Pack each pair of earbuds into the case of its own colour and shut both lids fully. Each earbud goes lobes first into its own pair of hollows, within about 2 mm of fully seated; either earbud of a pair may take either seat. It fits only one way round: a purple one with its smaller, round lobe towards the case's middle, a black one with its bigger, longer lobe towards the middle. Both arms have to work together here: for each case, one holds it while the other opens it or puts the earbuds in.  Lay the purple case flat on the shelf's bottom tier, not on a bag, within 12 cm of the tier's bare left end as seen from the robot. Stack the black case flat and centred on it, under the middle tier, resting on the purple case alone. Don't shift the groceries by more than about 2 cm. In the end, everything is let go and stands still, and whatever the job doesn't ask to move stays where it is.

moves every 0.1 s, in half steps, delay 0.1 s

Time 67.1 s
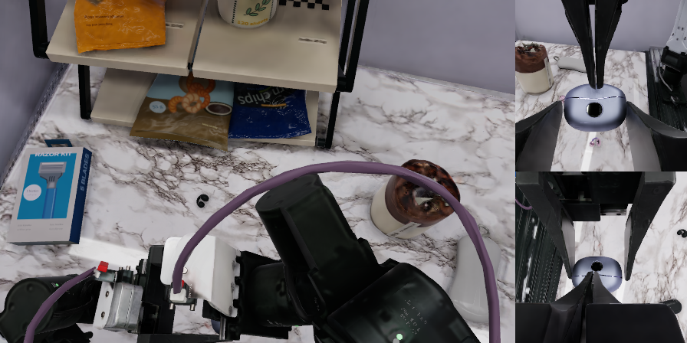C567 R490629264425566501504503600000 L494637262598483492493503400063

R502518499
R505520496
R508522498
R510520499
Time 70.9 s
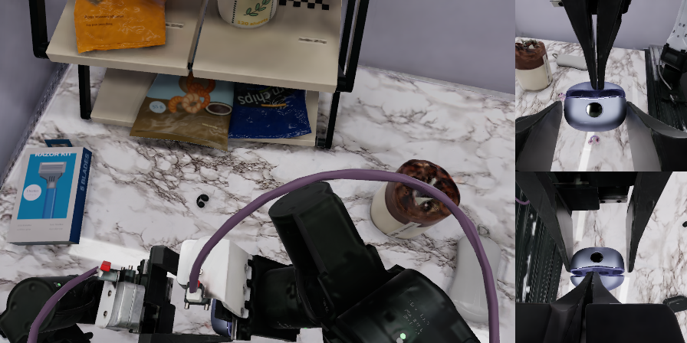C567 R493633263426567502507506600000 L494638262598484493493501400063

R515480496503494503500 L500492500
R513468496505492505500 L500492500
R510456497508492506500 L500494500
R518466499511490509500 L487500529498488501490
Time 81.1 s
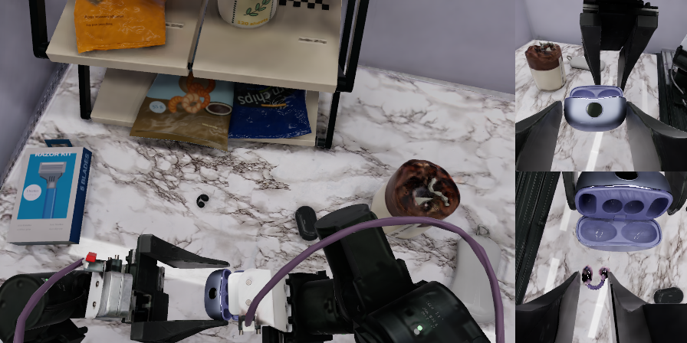C567 R504645264428570502496493600028 L493637264598482495496503400063

R503412472498510484500 L507506490
R499430473496510485500 L505504495
R496454478494510485500 L505506495
R495474481492508486500 L505506495
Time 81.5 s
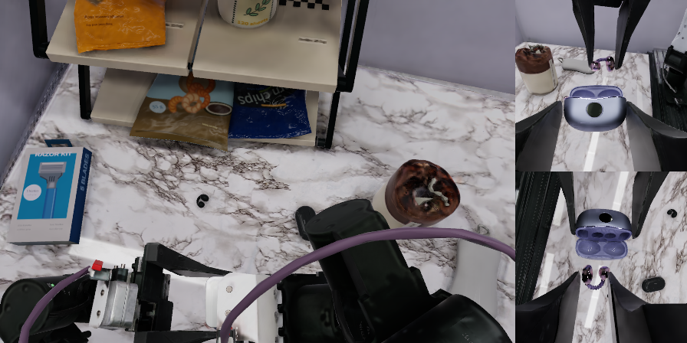C567 R502631262431572506498489599028 L493637263598482494495503400063

R496482485492508488500 L505506495
R495494491495506491500 L503506497
R496502493496506495500 L500504500
R493512496
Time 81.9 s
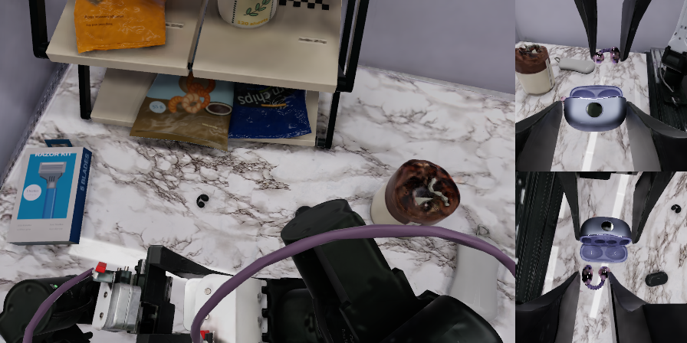C567 R501629260436576506500492600028 L494637262598483493493503400063

R491514498
R488518501
R487520504
R487512506
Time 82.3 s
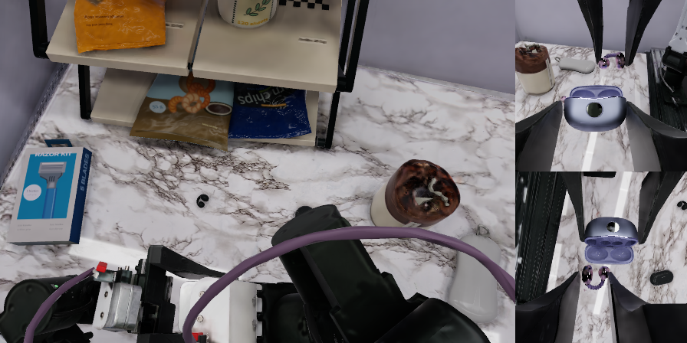C567 R500630259437578505500494600028 L494637262598483493494503400063

R490506507
R490502507
R491502507
R491502507
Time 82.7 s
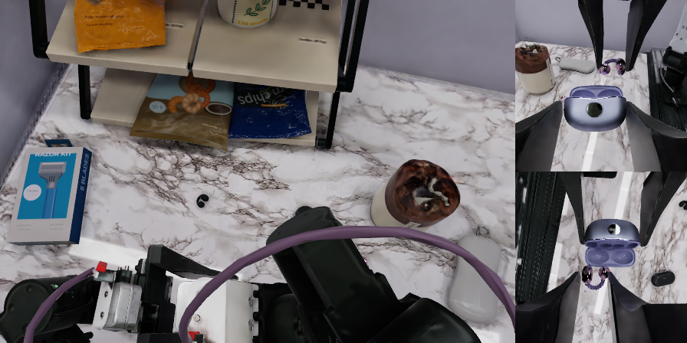C567 R499631259437578505501494600028 L494637262598483493494503400063

R495500504
R497498503
R498496501
hold
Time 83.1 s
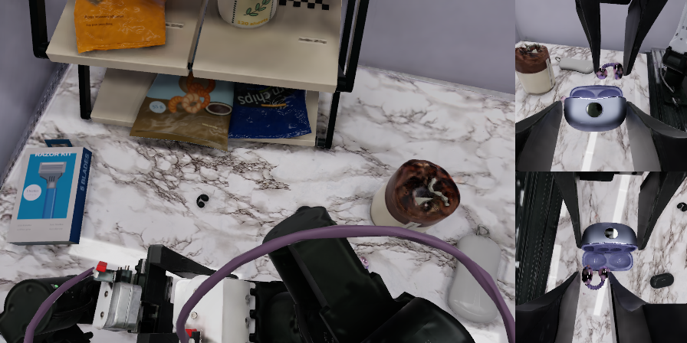C567 R499632260437577506501493600028 L494637262598482493494503400063

R501496498
R501496498
R501496498
R501496498
R501496498
R502496499
R502496499
R502496499
R501496498
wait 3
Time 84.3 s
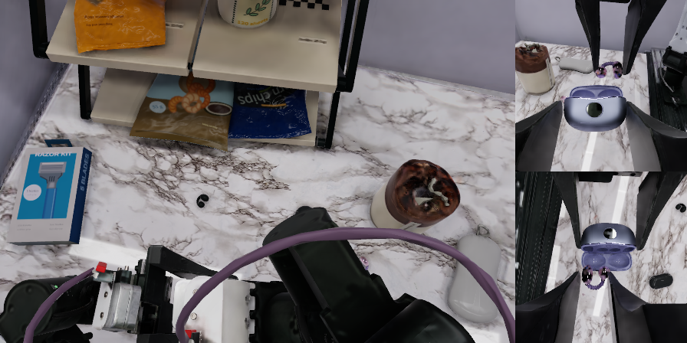C567 R498632260436577506501493600028 L494637262598483493494503400063

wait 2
R496506501
R492510500
R488514501
R486518502
R487518506
R488516508498502501500
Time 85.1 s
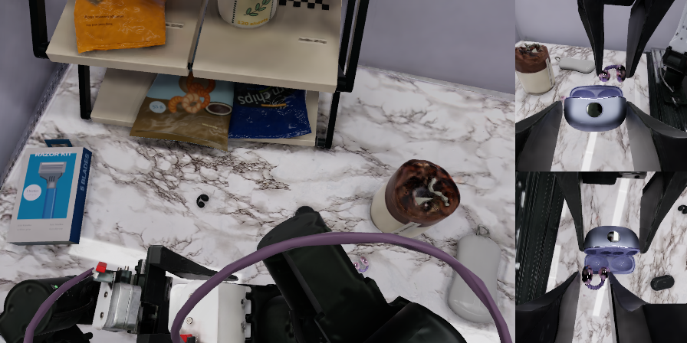C567 R497633259437577506501493600028 L494637262598483493494503400063

R486516508
R486516508
R488516508
R492516509
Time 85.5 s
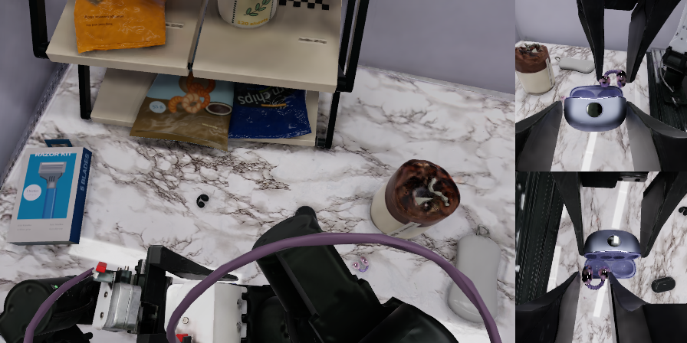C567 R496633259436577506501493600028 L494637262598483493494503400063

R494514508
R494514508
R494514508
R494512508
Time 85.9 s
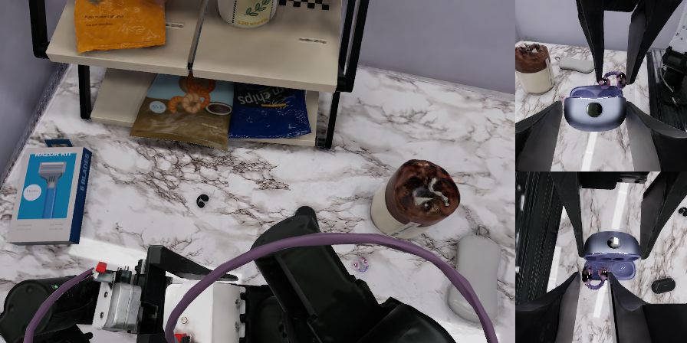C567 R496634259436577506501493600028 L494637262598483493494503400063

R495512505
R497512505
R499510502
R498504501
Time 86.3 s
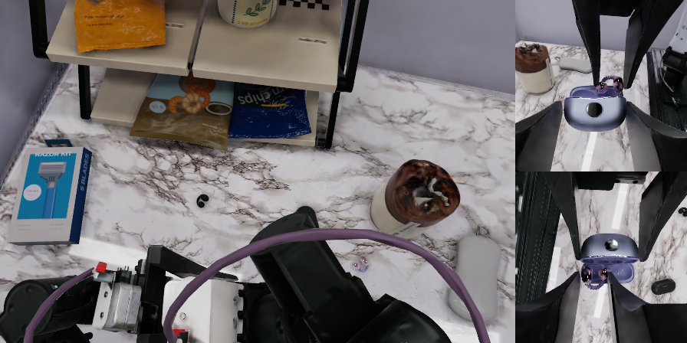C567 R496635260436577506502494600028 L494637262598483493494503400063

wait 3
R498500501
R494502500
R490504501
R488508501
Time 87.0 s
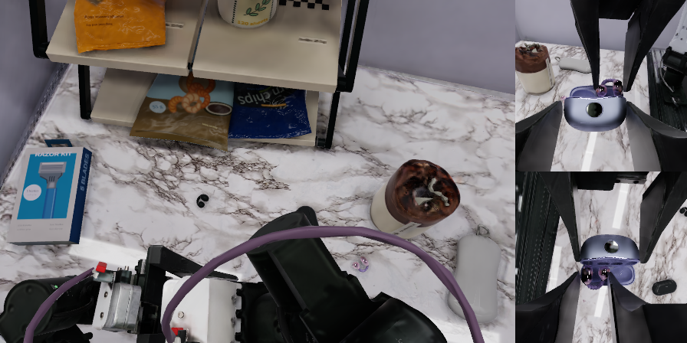C567 R495635260437577506502494600028 L494637262598483493494503400063

R488510501
R490510503
R490510503500502500500
R488508503
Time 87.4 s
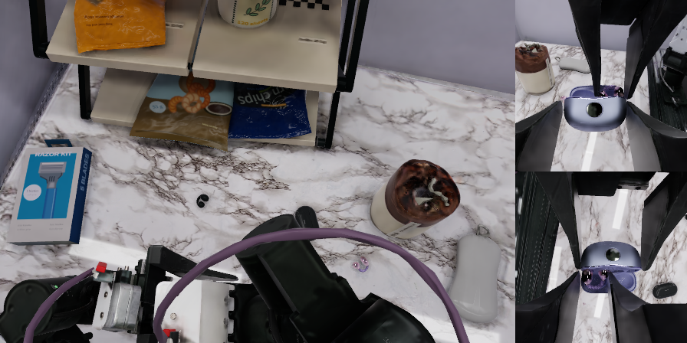C567 R493637260437577506501494600028 L494637262598483493494503400063

R490506503
R492504502
R492504502
R492504502
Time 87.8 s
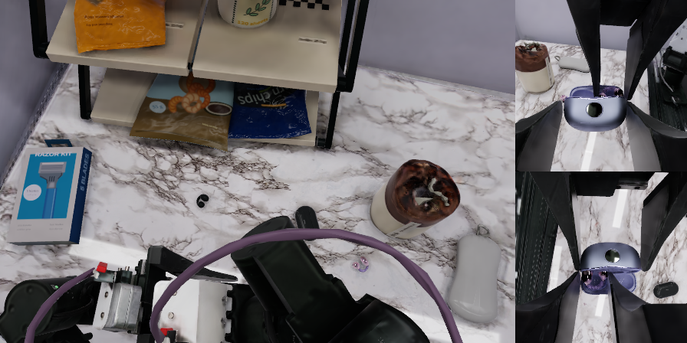C567 R493637260437578506503494600028 L494638262598483493494502400063

R492502502
R492502502 L502496499
R492502502 L502496499
R492502502 L500496500
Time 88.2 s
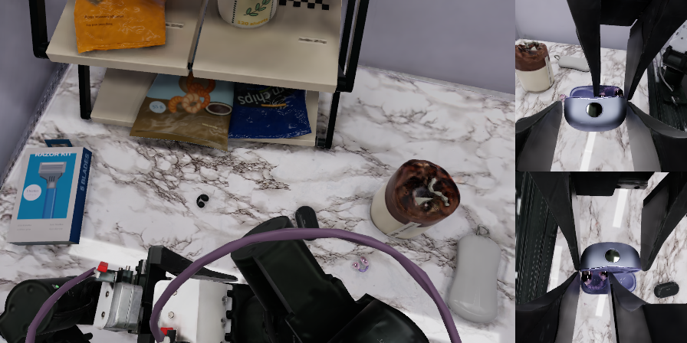C567 R493637260437578506503494600028 L494638262598483494494502400063

R492500502 L501494502
R492498502 L501492502
R492498502 L500492500
R492498502 L501492502
R492498502501500502514 L501492502
